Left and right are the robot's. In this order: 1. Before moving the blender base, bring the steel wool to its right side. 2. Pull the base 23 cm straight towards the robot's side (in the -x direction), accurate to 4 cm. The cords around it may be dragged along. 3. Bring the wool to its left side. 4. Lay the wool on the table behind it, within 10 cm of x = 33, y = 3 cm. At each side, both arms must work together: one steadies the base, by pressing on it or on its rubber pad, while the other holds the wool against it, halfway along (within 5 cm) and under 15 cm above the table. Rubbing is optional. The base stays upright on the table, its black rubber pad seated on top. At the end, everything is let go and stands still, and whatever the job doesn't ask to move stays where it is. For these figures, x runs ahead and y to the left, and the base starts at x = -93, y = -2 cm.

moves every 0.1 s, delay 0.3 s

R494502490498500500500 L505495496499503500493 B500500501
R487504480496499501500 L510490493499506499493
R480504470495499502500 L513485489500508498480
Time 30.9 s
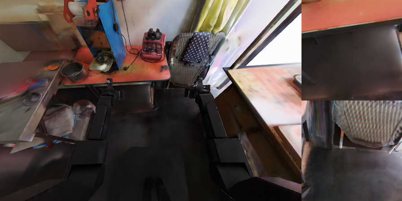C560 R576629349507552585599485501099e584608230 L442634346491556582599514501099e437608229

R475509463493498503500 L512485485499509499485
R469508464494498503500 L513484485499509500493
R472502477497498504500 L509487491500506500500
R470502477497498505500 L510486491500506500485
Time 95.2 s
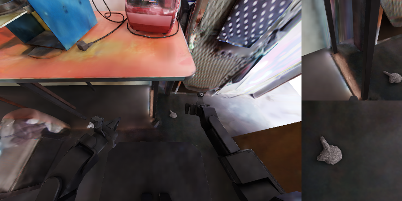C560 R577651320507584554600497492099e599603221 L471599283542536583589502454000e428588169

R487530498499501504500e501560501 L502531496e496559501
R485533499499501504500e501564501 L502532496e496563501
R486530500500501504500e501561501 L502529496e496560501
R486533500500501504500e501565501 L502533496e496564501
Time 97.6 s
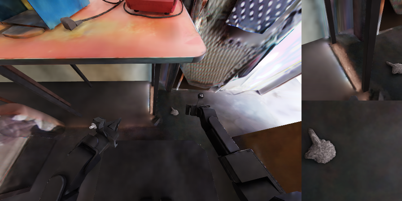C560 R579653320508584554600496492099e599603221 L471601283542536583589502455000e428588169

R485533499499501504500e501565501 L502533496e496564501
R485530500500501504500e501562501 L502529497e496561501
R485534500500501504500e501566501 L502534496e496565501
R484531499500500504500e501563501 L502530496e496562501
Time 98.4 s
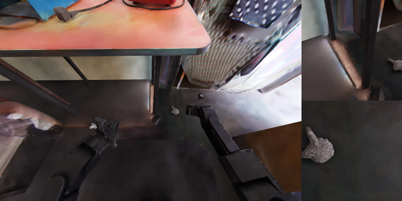C560 R580654320508584554600496491099e599603221 L471602283542537583589502455000e428588169

R486521501501501504500e501552501 L502520497e496551501
R487522500500501504500e501550501 L502520497e496549501
R488522500500500503500e501548501 L502520498e496548501
R489522501e501546501 L502520498e497546501
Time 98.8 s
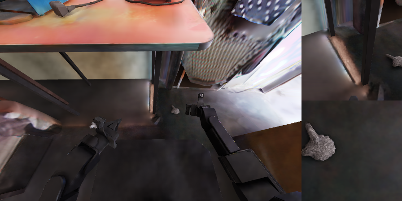C560 R579652319508584553600497491099e599603221 L471601283541538583589501455000e428588169

R489521501501500503500e501544501 L501520497e497543501
R489521501501500503500e500542501 L501520497e498541500
R490521500e500540501 L501520498e498539500
R491522500e500538501 L501520498e498537500
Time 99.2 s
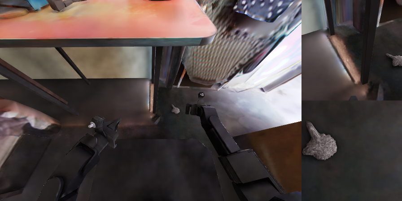C560 R578651319507585553600497491099e599603221 L471600283541538583589500455000e428588169

R492522500e500536501 L501520498e498535500
R493522500e500534501 L501520498e498533500
R494521500e500532501 L501520498e498531500
R494521500e500530501 L500519499e498529500
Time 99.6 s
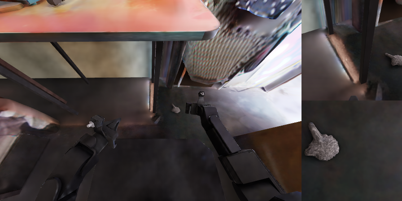C560 R577649319506585553600498491099e599603221 L472598282542538582589500455000e428588169

R495521500e500528501 L500519499e498527500
R497521500e500526501 L500518500e499526500
R498520501e500524501 L500519500e500524500
R499519501e500521501 L500517500e500521500
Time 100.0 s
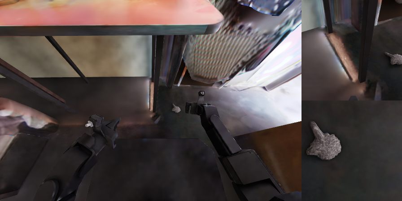C560 R576647319506585553600499491099e599603221 L472596282542539582589499455000e428588169

R499517501e500518501 L500515500e500518499
R499514500e500515500 L500512500e500515499
R500511500e500512500 L500509500e500512499
R500508500e500509500 L500506500e500509499
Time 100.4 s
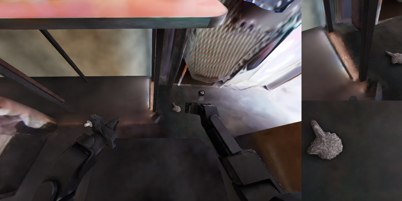C560 R576646319505585553600500491099e599603221 L472595282542539582589499455000e428588169

R499505500 L500503500
R500503500
hold
hold
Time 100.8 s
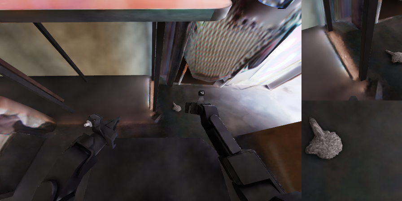C560 R576646319505585553600500491099e599603221 L472595282542538582589499455000e428588169

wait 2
R500508500e499508500 L500508500e501507499
R499509500e499509500 L500509500e501508499
R499509500e499510500 L500509500e501509499
R499509500e499509500 L500509500e501508499
R500507499e499508500 L500508499e500506499
R500507499e499508500 L499508499e500506499
R500507500e499508500 L500508499e500507499
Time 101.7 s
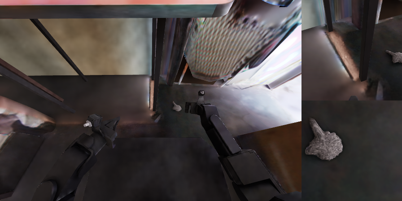C560 R575646320505584554600499491099e599603221 L472594282542537583589500455000e428588169

R500506500e499507500 L500508499e500506499
R500506500e499507500 L500507500e500506499
R500505500e499506500 L500507499e501505499
R500506499e499507500 L500507499e501505499
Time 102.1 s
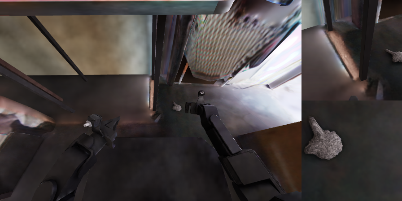C560 R575646319505584554600499491099e599602221 L472595282542538583589500455000e428588169

R500506499e499507500 L500508499e500506499
R499507500e499508500 L500509499e500507499
R500506500e499508500 L500508499e500506499
R499506500e499507500 L500508499e500506499
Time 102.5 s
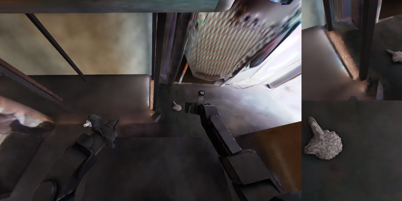C560 R575646319505584554600499491099e599603221 L472595282542538583589500455000e428588169

R499505499e499506500 L500507499e501505499
R500504499e499506500 L500507499e501504499
R499505499e499505500 L500506499e500504499
R499504499e499505500 L499505499e500504499
